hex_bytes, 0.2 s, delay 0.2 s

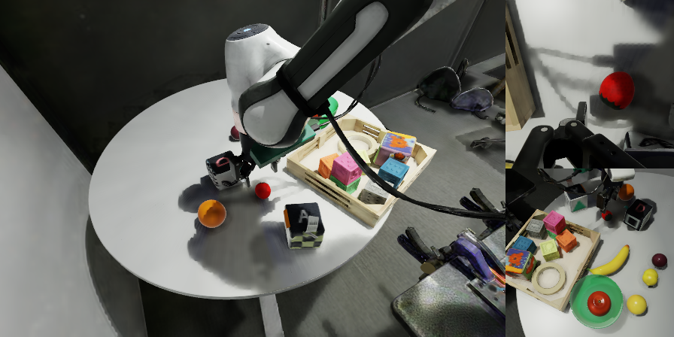R -19 470 424, 1 100 0, -84 1 -54, 80. Camera 547, -6 72 70, 100 9 0

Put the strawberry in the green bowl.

8067FC8C480080080018B
